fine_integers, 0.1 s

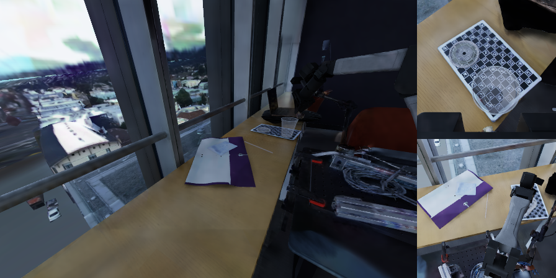R 412 -312 189, 45 -46 -77, -73 -69 -2, 17. Camera 350 599 412, 56 -72 -41, -81 -59 -7
41169,-31220,18925,25102,-10889,9212,1661

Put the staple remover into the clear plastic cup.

41763,-35960,20281,25116,-9245,10390,0
